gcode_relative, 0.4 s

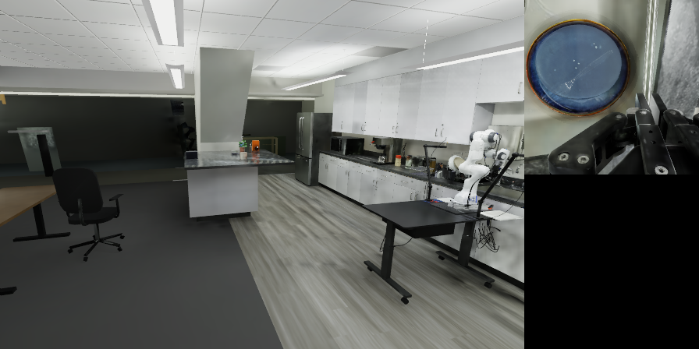R 427 125 117, -21 13 -97, -98 -2 21, 8. Camera -2662 -2000 789, 24 95 -21, 97 -24 0

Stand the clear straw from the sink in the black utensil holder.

G91 G1 X-14.6 Y61.1 Z69.9 A12.4 B-4.2 C-7.8 S0.0
